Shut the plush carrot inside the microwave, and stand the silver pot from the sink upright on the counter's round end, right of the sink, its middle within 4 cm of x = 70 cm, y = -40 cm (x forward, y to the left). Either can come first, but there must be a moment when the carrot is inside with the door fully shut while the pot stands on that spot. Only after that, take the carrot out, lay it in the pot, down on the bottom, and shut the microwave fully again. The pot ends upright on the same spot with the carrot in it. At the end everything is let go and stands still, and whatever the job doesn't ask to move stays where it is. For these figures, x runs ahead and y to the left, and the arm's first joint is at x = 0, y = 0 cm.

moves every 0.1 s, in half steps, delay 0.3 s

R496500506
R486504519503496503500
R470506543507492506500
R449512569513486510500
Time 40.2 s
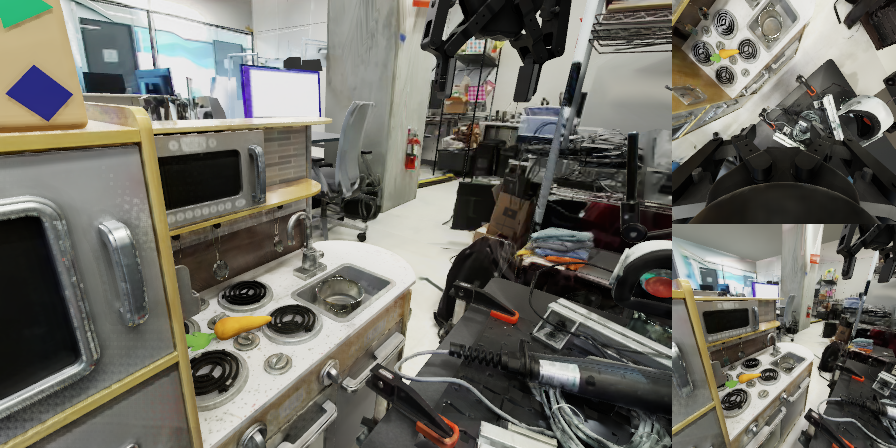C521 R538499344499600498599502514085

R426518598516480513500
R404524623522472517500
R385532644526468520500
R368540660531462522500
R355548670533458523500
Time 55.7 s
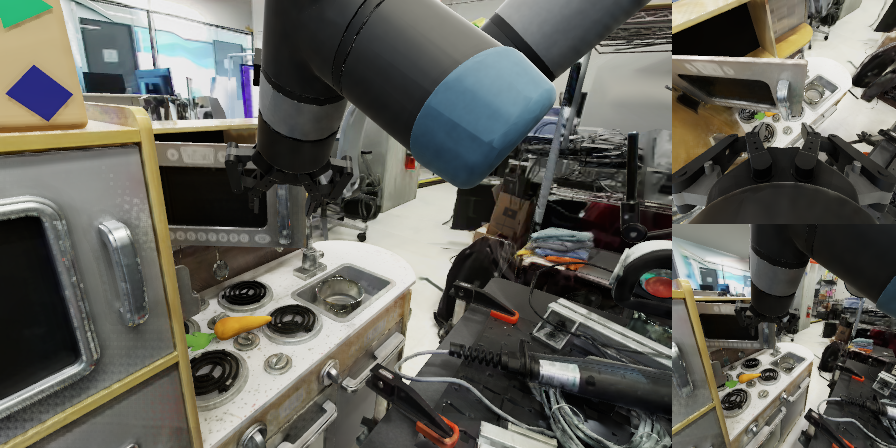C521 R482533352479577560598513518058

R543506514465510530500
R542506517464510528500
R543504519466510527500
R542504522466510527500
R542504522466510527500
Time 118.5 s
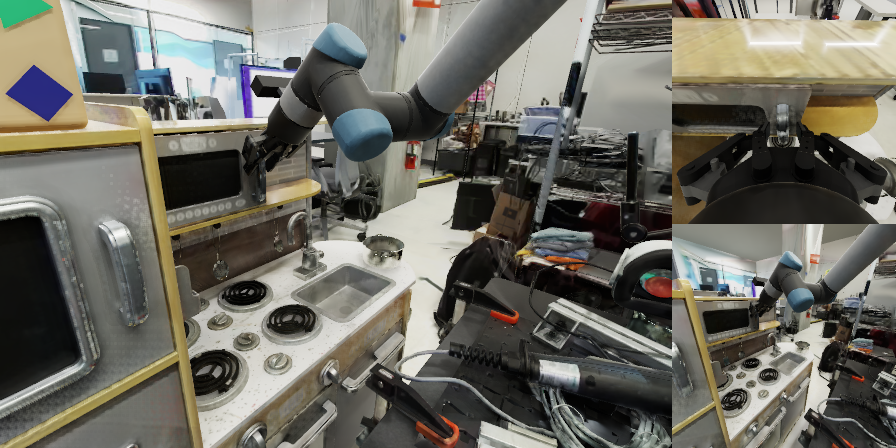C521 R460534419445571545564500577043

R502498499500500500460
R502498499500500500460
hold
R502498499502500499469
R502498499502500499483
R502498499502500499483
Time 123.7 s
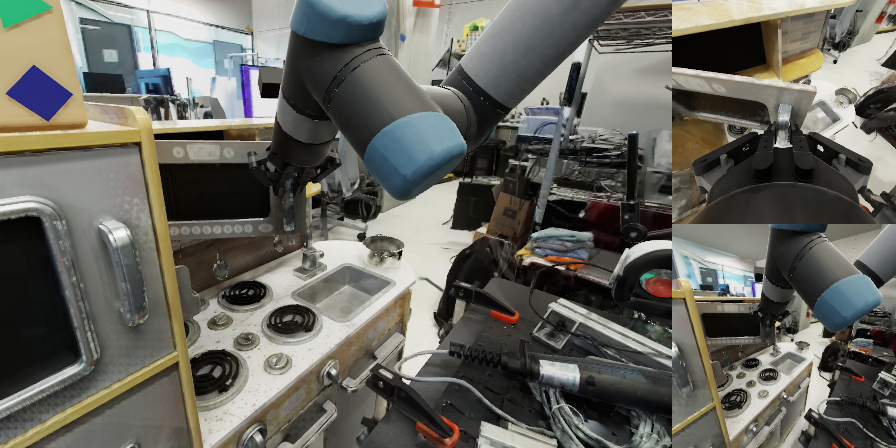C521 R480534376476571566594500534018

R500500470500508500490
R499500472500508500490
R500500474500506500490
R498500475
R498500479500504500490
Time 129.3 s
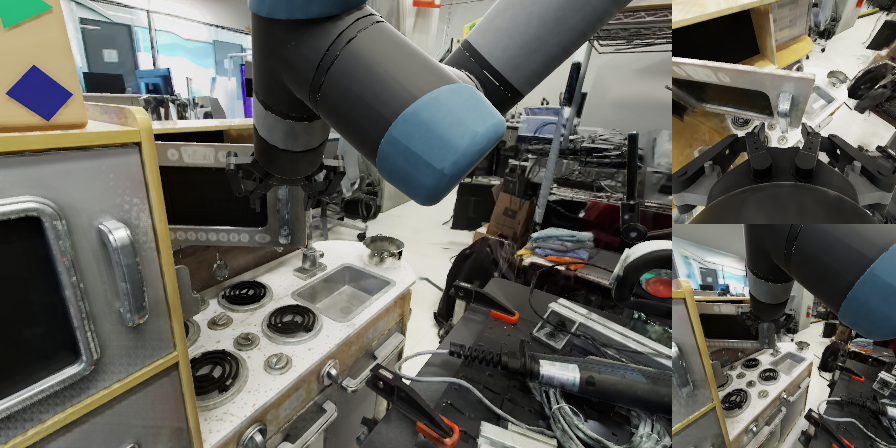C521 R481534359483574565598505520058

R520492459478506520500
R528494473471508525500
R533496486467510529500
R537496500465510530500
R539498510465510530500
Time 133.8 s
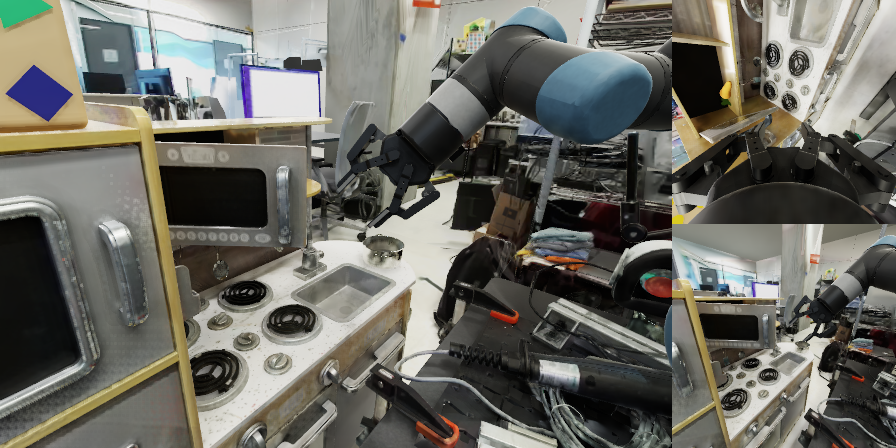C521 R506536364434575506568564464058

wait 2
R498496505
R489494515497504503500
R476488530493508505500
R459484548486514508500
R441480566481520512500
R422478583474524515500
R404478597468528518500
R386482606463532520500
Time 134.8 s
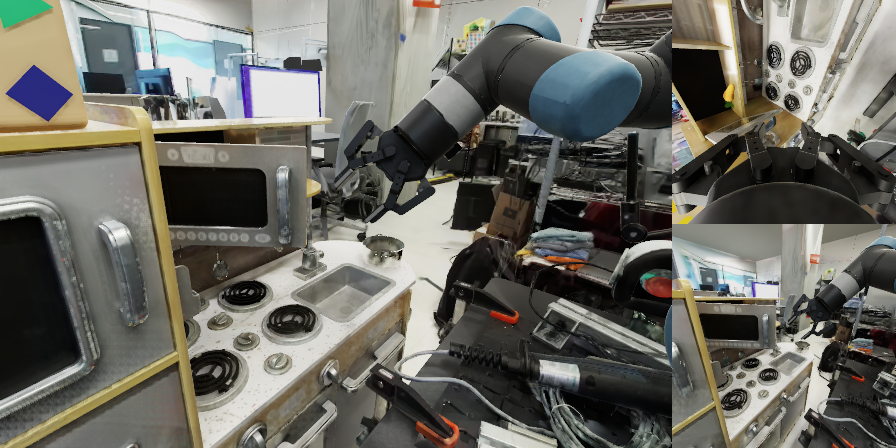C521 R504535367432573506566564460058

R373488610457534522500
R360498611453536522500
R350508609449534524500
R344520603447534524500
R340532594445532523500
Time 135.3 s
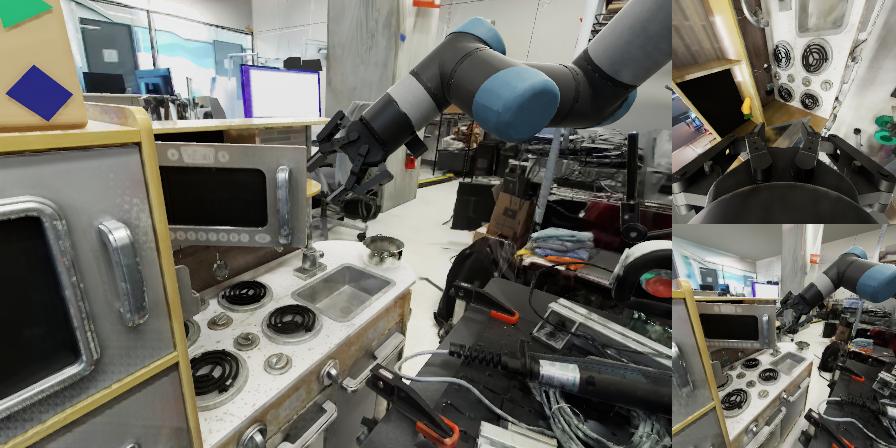C521 R490531381427568505553561441058

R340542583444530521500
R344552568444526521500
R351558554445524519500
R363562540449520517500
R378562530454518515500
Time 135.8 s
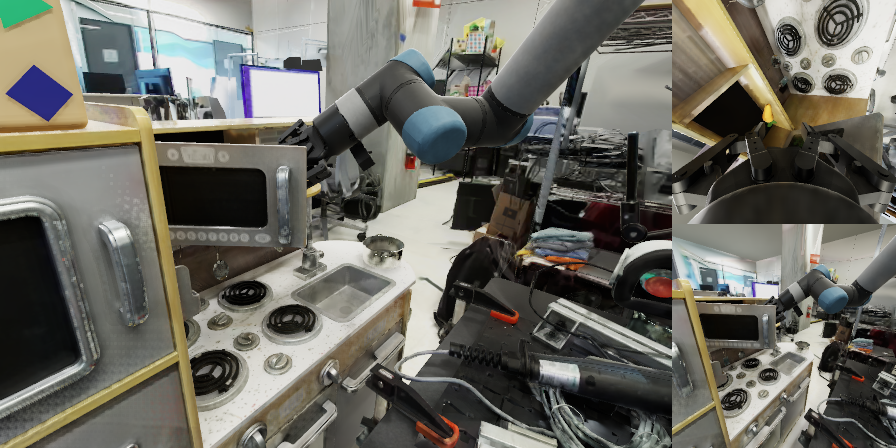C521 R468533396419559501533547418058

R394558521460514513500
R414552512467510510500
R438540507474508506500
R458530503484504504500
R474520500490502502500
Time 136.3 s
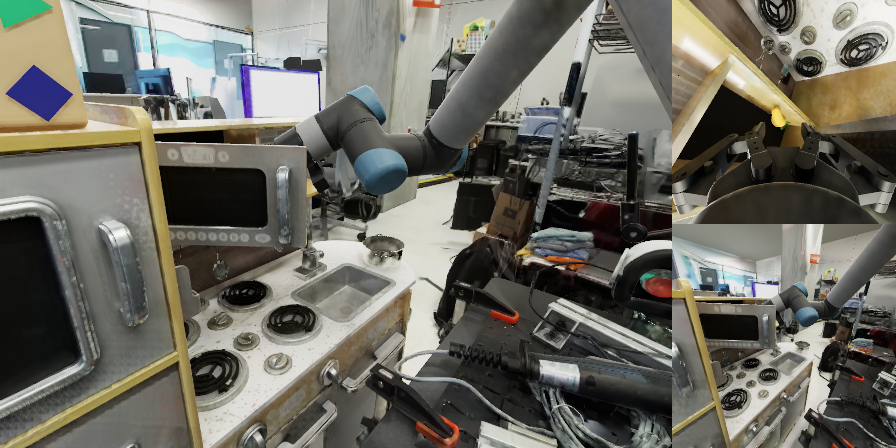C521 R449541403414552496521527406058

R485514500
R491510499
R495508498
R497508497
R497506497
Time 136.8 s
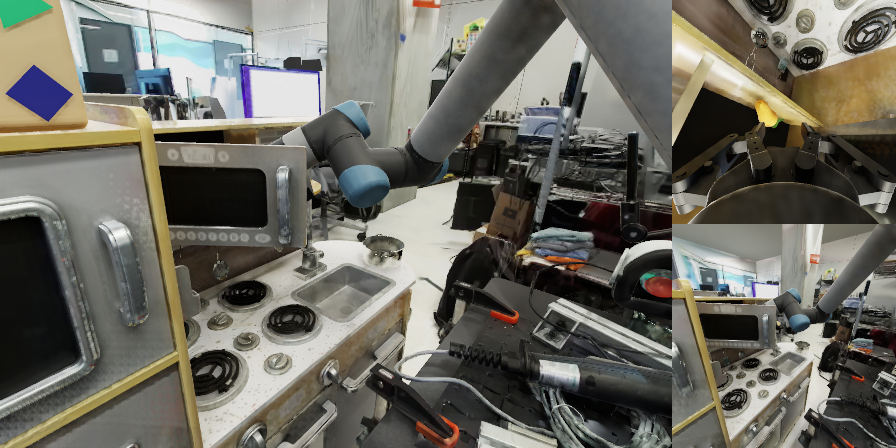C521 R443545403413549494518520404058

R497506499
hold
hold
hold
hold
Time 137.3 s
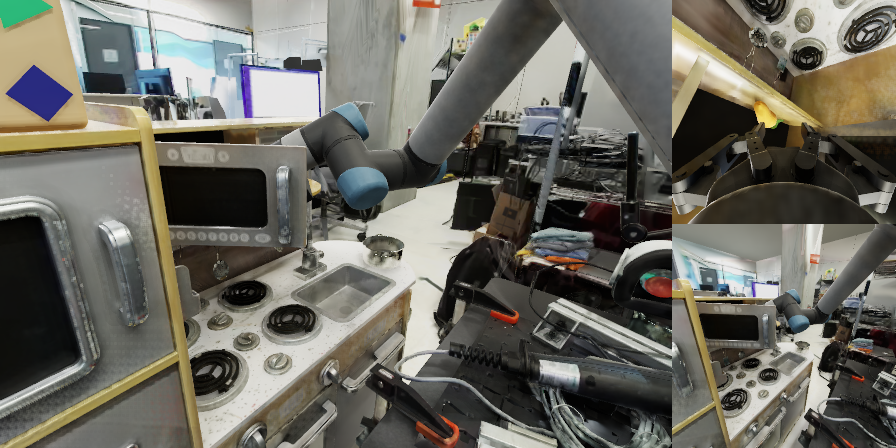C521 R442546403413549494518519403058

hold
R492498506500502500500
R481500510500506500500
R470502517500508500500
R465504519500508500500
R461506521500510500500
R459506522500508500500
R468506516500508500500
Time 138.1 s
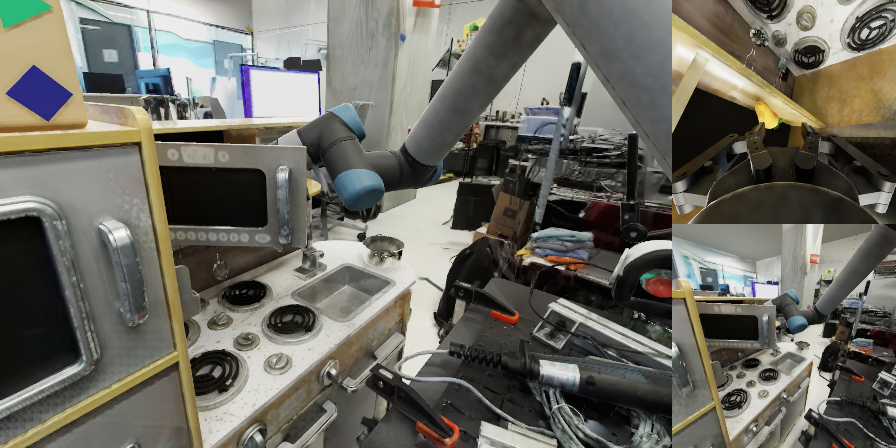C521 R440546404413549495516519403058

R469506515500506500500
R471504514500506500500
R473504513500506500500
R474504515500506500500
R475506513
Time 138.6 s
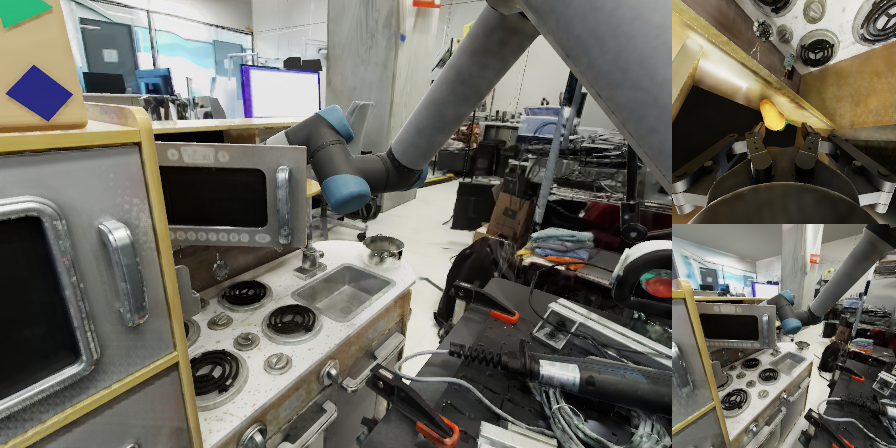C521 R435547407413549499512519403058

R477506512500506500500
R479506511
R481506510
R482506510
R484508509
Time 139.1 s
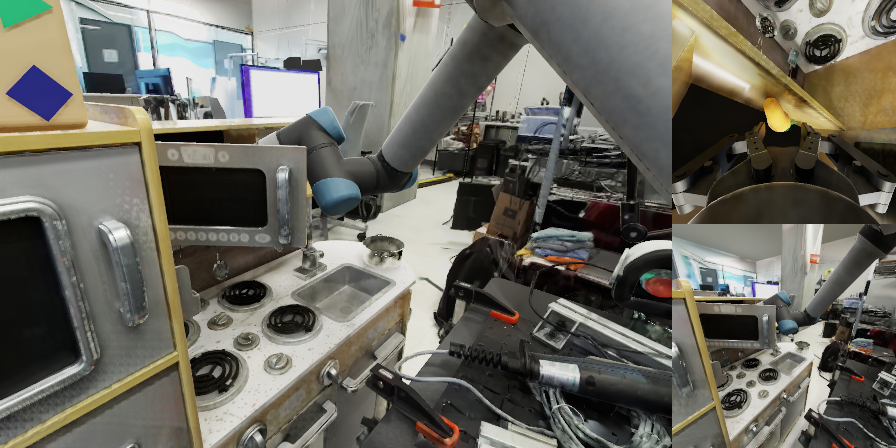C521 R431547409413549501509519402058

R485508506
R487508505499502498500
R489508505
R491506504
R493506503
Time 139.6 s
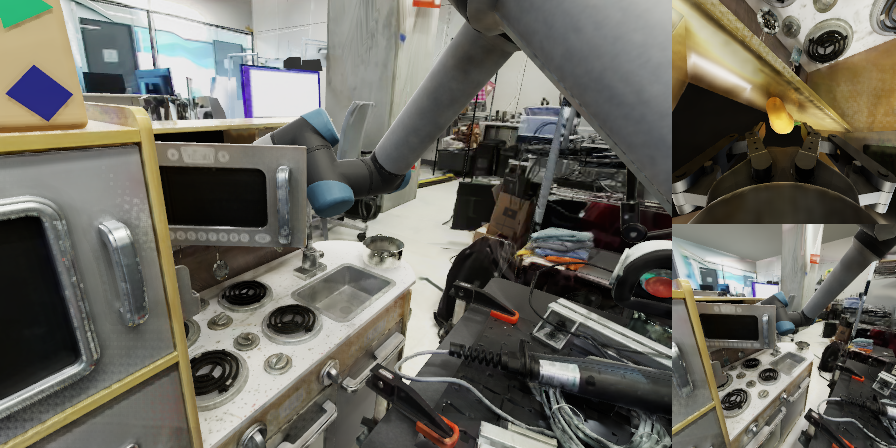C521 R428548410413549502508519402058

R493506503
R493508503
R494508502
R494508502
R494508502
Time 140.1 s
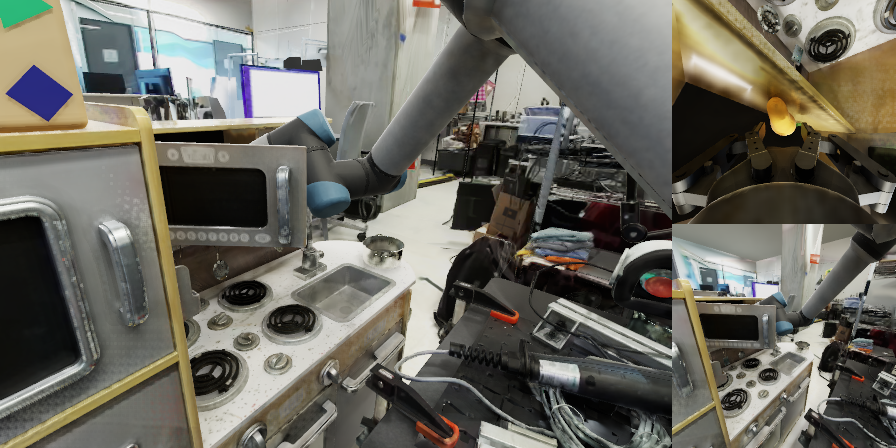C521 R427548411413549503508519402058

R494508502
R494508502
R494508502
R494508502
R494508500
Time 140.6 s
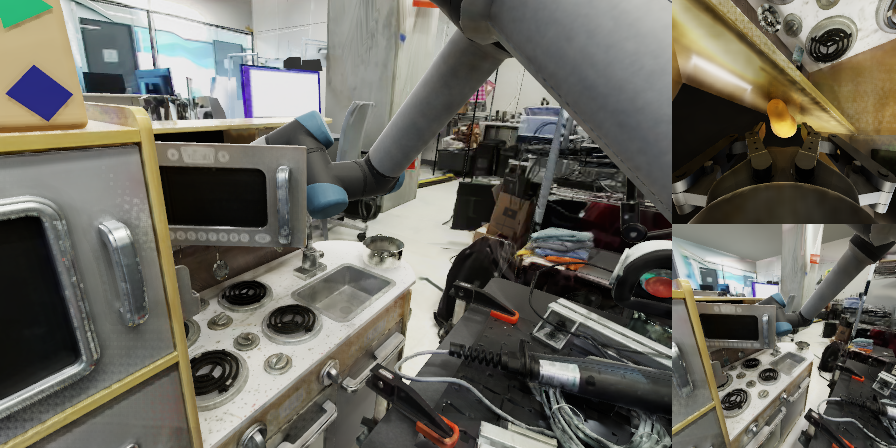C521 R426549411413549503508519402058

R494506500
R496504502
R496504502
hold
hold
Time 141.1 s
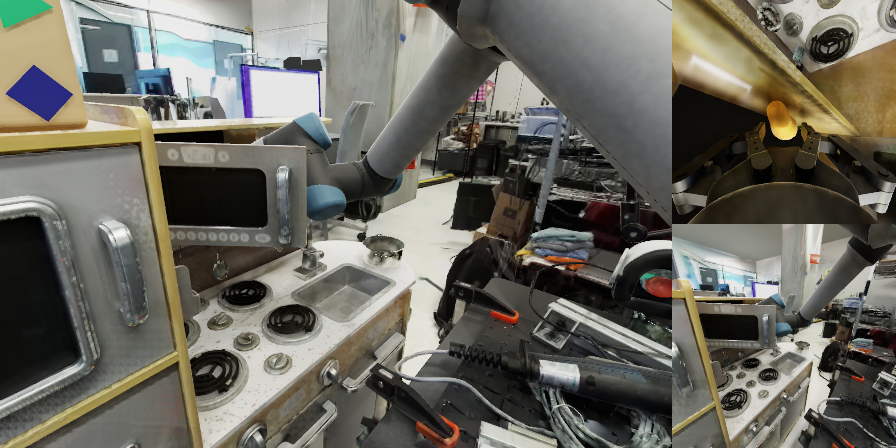C521 R425550411413549503508519402058

hold
hold
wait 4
R502498499501502502460
R502498499501502502460
R502498499501502502460
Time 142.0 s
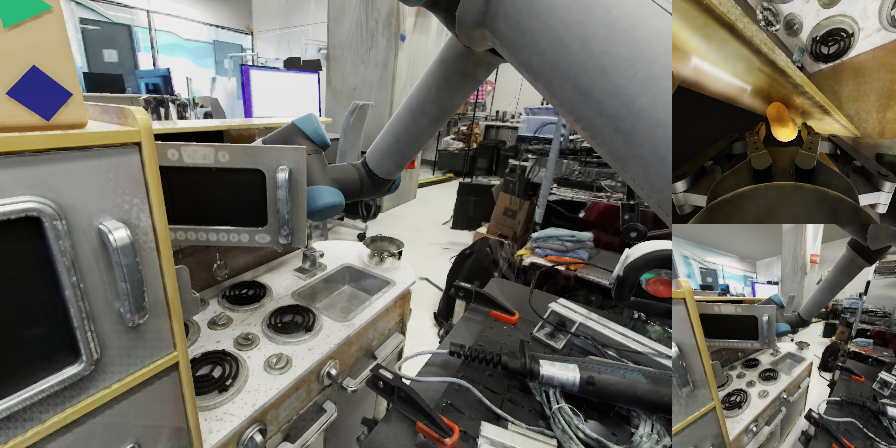C521 R425551411413550503508519402058

hold
R502502499500500500460
R499502498500500500468
R500502500499500498468
R500502500499500498468
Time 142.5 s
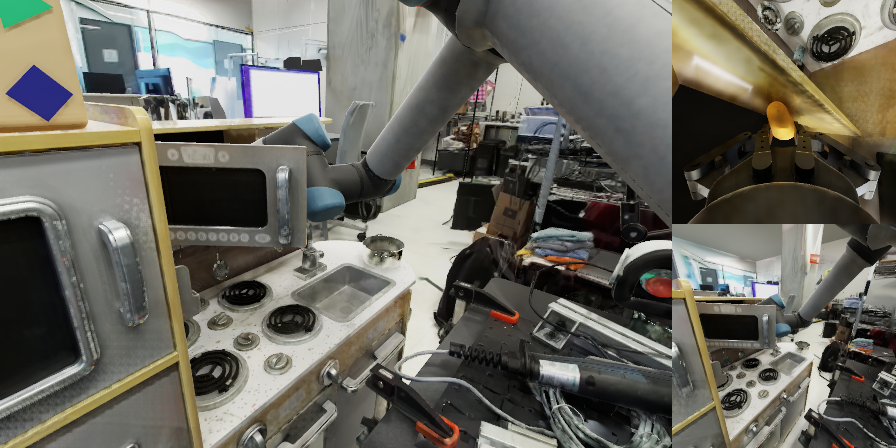C521 R425550412413549504507519402032

hold
hold
hold
hold
R496492495
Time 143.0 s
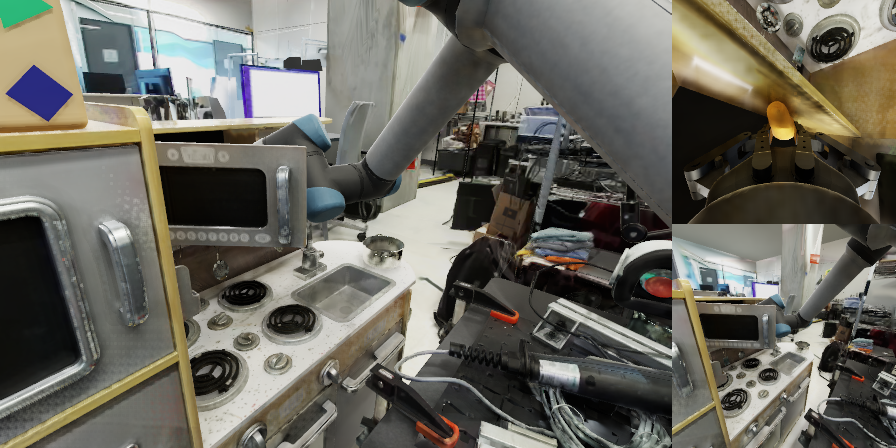C521 R425551411413549503507519402032

R493486490
R491480484
R490476481
R491478484
R495480487
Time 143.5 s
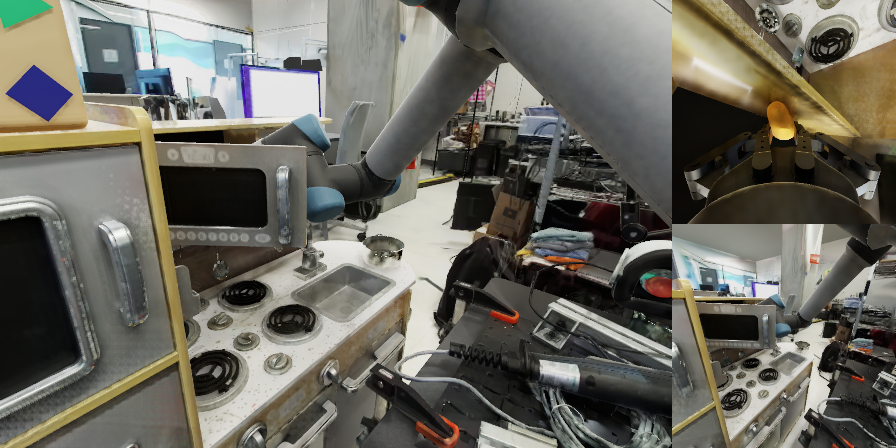C521 R424551411413550503507518402032

R497484493
R498488496
R499488498
R500490500
R500490500
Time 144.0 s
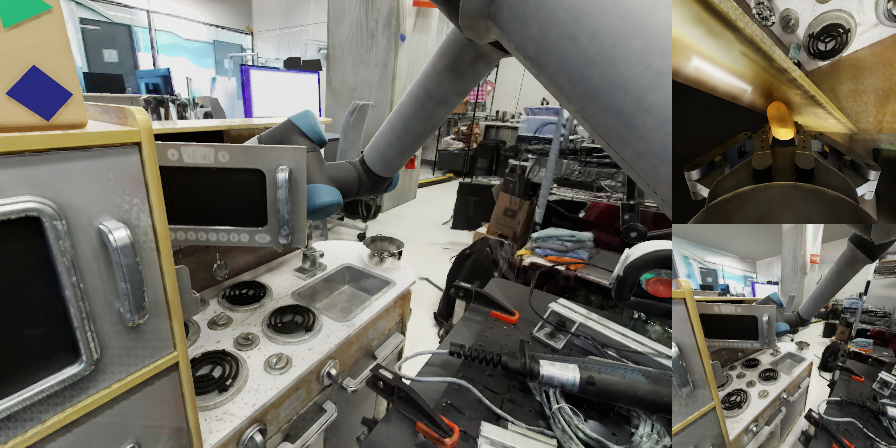C521 R423549409413550503507518402032

R500492500
R500494500
hold
hold
hold
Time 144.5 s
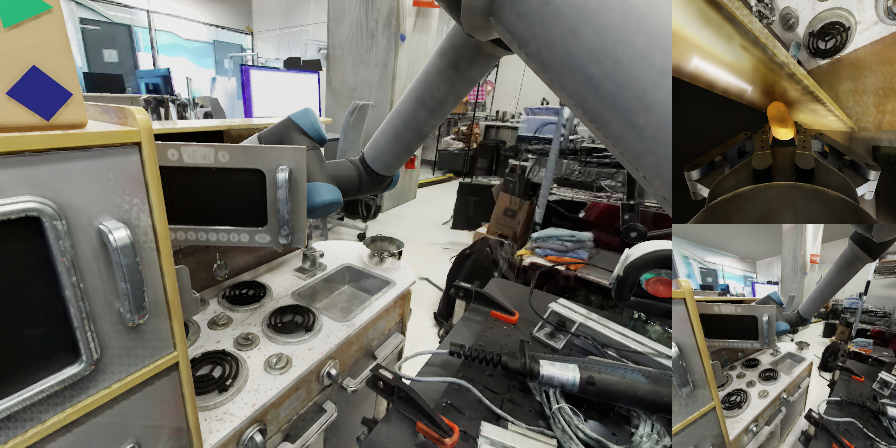C521 R423548409413550503507519402032

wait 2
R513502501
R549500499501496497490
R601498492500494496490
R658492479502490495490
R706488459500488496490
R737484435501486497490
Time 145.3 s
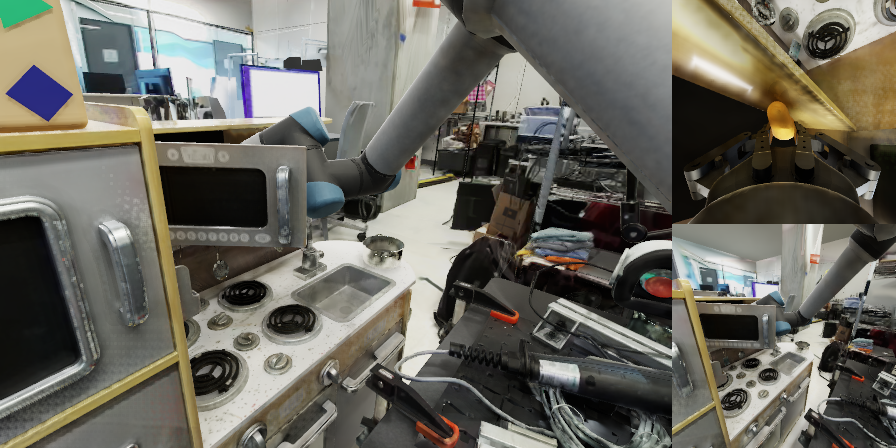C521 R426548408413550503508519402032

R745482412500486500490
R688486425499490503490
R670484415500492504490
R643486418498494505490
R613488428500496504490
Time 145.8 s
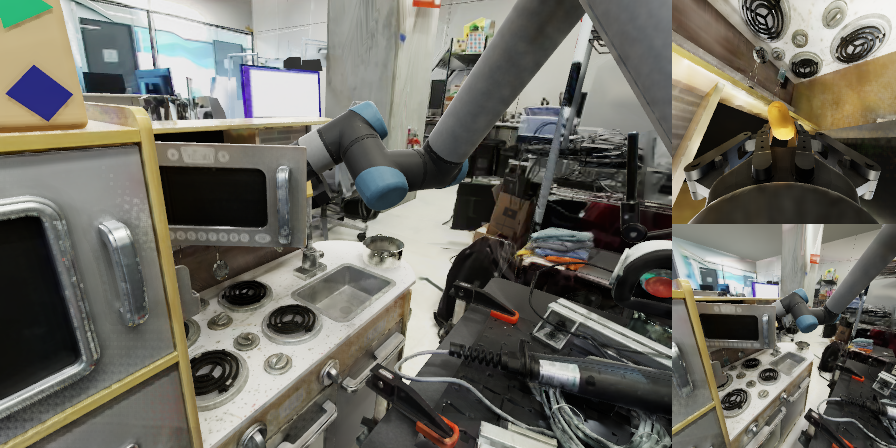C521 R454546402414552498514519403032

R580492449
R550496468
R525498483
R512500493
R506500498
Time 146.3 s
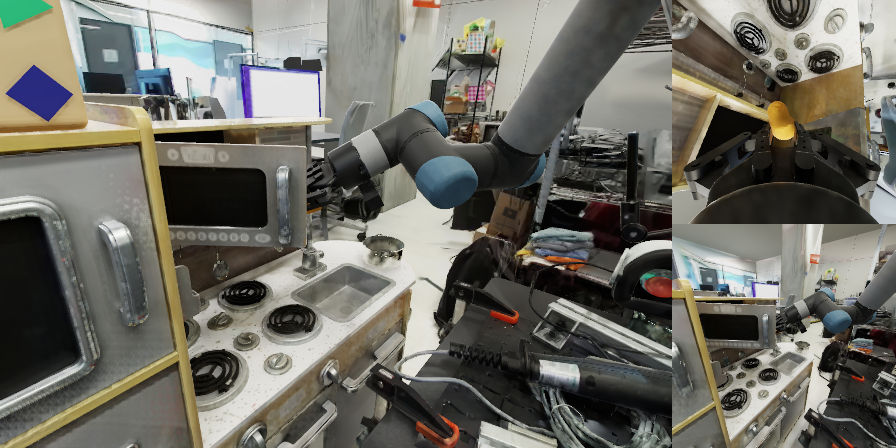C521 R475544391413550495516519403032

hold
hold
hold
hold
hold
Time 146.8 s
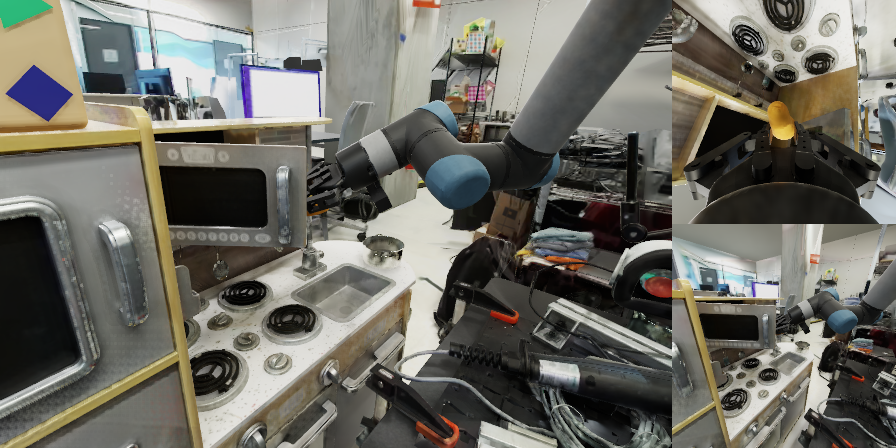C521 R477544389413549495517519403032

R504508520498502496490
R519528570495512489490
R545558644492524475490
R581594724486538461490
R575584698488534466490
R615606747483544455490
R594582686486534467490
R638604730481544456490
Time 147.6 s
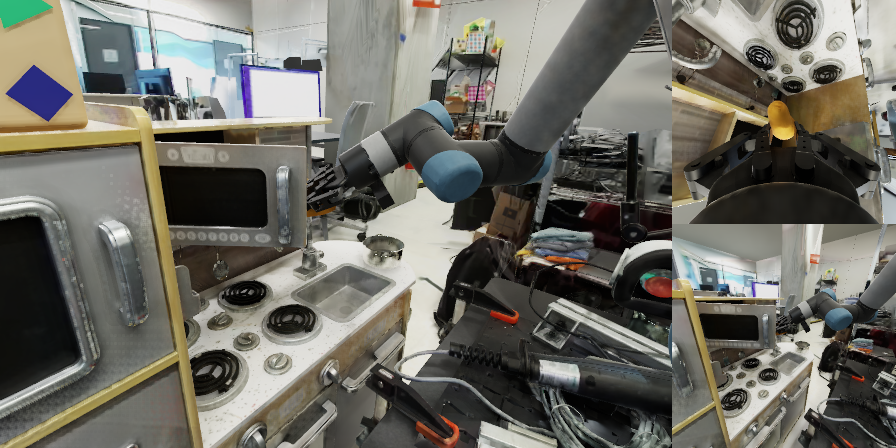C521 R481549403417556500510516402032

R612582674485534465490
R662600714481544456490
R629578663485534465490
R677594693481544456490
R641572645484534468490
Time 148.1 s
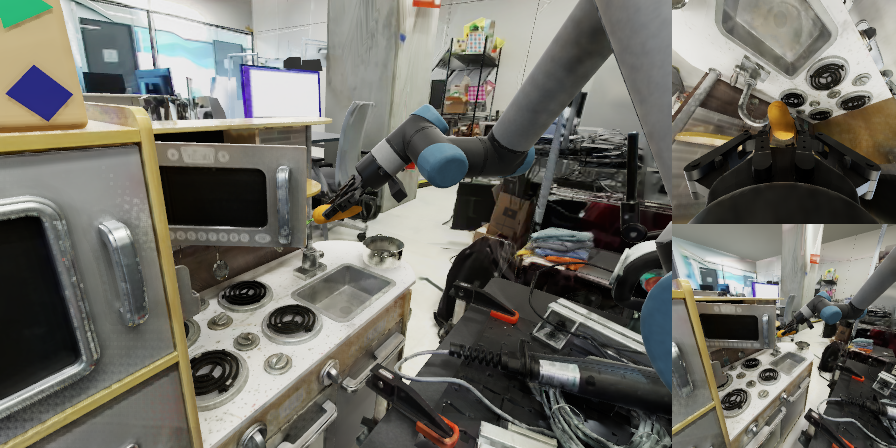C521 R500563438433574512491507401032

R679582663481540460490
R701584663480542458490
R667568627483534466490
R663564614484532468490
R631550584487524473490
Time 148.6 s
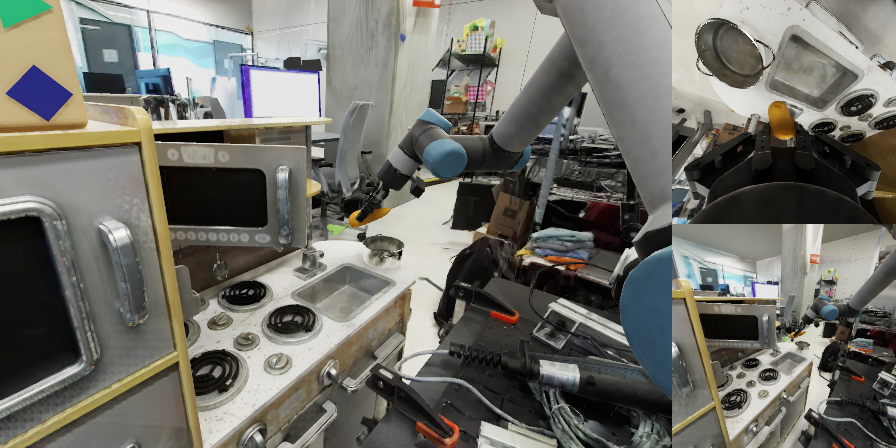C521 R521573461450585516474503404032

R593536556490518482490
R560526533493510488490
R533518516497506493490
R516514508
R508512503
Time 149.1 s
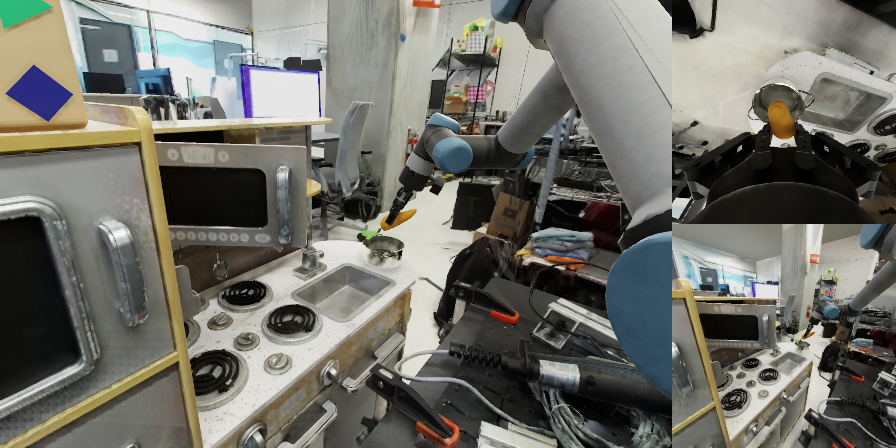C521 R543581477467593516460501408032

R503510501
R503508501
R500506500
hold
hold
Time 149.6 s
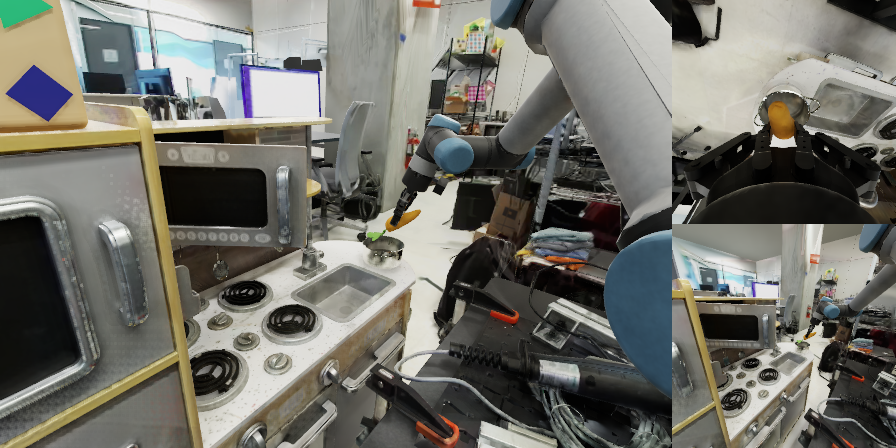C521 R546582479469594516458501409032

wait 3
R498508501
R498520501
R498530501
R498538501
R498542501
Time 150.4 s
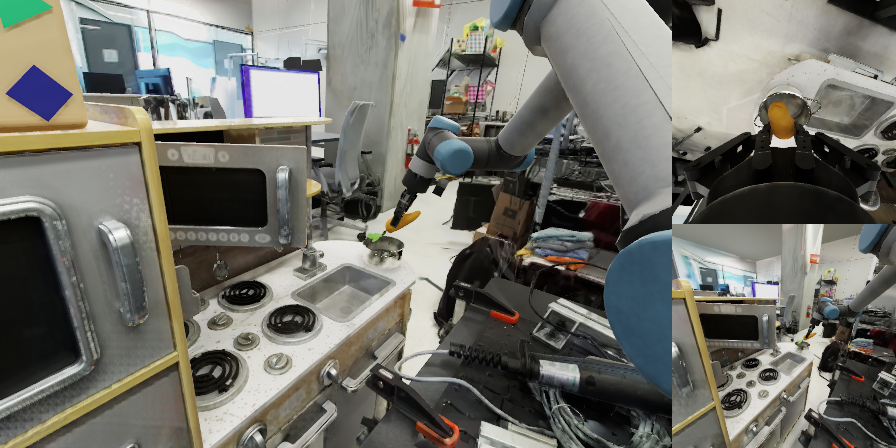C521 R546583479469594516458502409032

R499544503
R497544503
R497544503
R493544505
R491544504501500502490
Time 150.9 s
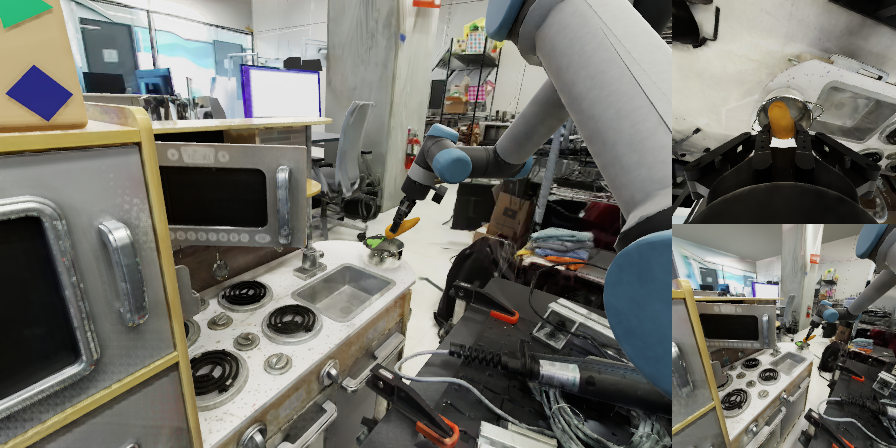C521 R546589479469594516458501409032

R487544505502500504490
R485542506
R485532506
R483528507502500504490
R483526507
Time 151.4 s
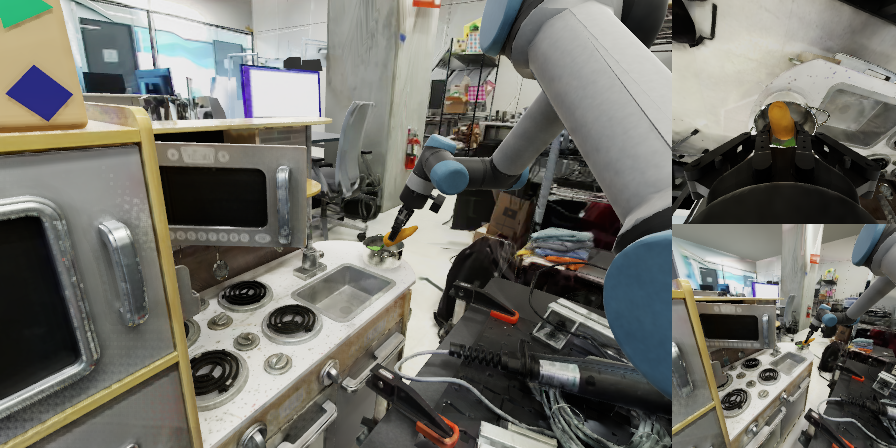C521 R545595480469594516458501409032

R483522507502500504490
R482522508502500506490
R482520508
R481518506
R483516505502500504490
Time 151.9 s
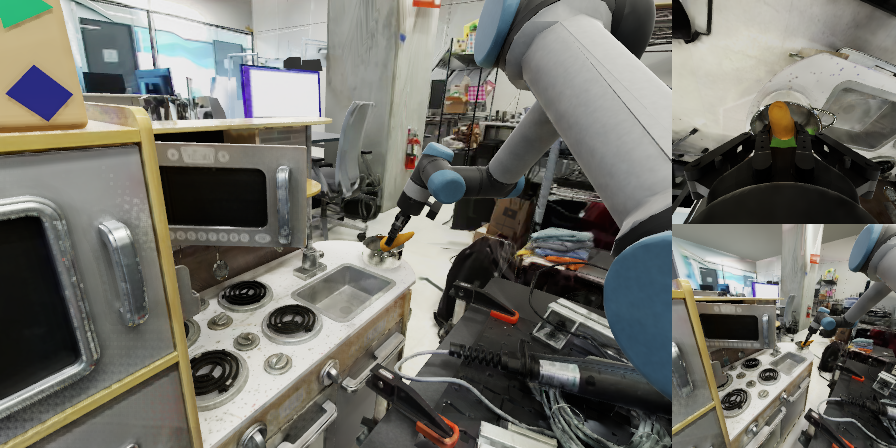C521 R543600481467593517458501409032

R483514505
R484514504502500504490
R485512506
R487512505
R487510505502498504490
